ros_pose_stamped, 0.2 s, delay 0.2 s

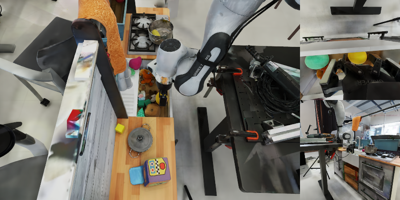R 579 -84 -55, 2 8 -100, -1 100 8, 89. Camera 619 362 786, 2 -46 -89, -100 -6 1
pose: {position: {x: 0.5788, y: -0.0836, z: -0.0548}, orientation: {x: -0.003, y: 0.999, z: 0.038, w: 0.009}}
gripper: {position: 0.0890}

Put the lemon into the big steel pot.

pose: {position: {x: 0.5788, y: -0.0836, z: -0.0548}, orientation: {x: -0.003, y: 0.999, z: 0.039, w: 0.008}}
gripper: {position: 0.0358}
